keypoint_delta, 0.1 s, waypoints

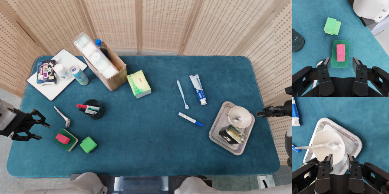R 576 724 190, -34 94 3, 94 34 -5, 30. L -442 701 105, 40 89 -23, -48 -1 -88, 46. Camera 855, 1 93 36, 100 -2 0

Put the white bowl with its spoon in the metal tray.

R502499502495499497504502497 L500500499504500505500499497
